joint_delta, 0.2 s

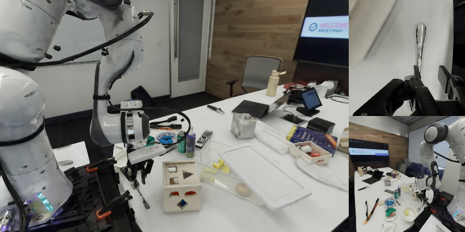R joints 26 37 -24 -153 -66 183 -24, 294 18 77, -7 -21 -98, -99 -7 8, 31. Camera 138 -520 655, 46 77 -45, 86 -51 0

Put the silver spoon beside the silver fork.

R509505489506490513512501
